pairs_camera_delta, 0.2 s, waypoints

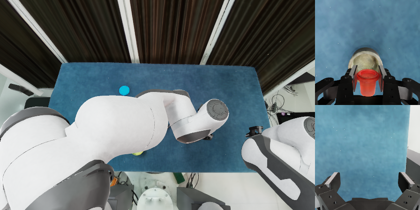R 395 179 723, -1 36 93, -2 93 -36, 85. L 177 135 802, 0 37 93, 85 49 -20, 29. Camera 869, 0 -36 -93

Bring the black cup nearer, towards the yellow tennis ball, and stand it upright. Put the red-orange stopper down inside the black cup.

R: position x=+1 y=+1 z=-1 rotation rx=-0.1 ry=-0.1 rz=-0.2 | L: position x=+2 y=-4 z=+3 rotation rx=+0.6 ry=-0.3 rz=+0.2 grip=-29
